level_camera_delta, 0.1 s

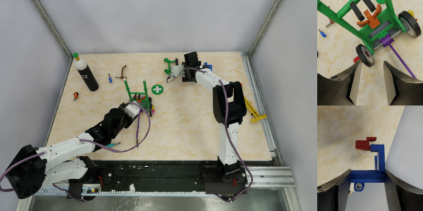R 182 856 703, 4 74 67, -3 -67 74, 54. L -178 835 438, 33 43 84, 76 40 -51, 39. Camera 946, -3 87 49, 100 4 0

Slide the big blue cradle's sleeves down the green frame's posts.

R499499502502500500487 L500500500500500500499
